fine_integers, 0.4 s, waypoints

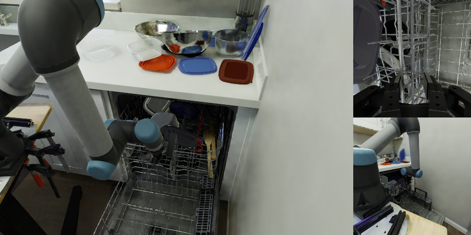R 531 125 -235, 11 44 -89, -24 -86 -45, 30. Camera 564 -537 521, 4 76 -65, 100 -6 -1
53052,12532,-23527,-26490,3585,-719,2979

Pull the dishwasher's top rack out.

52229,8802,-23326,-26507,3593,-844,2970
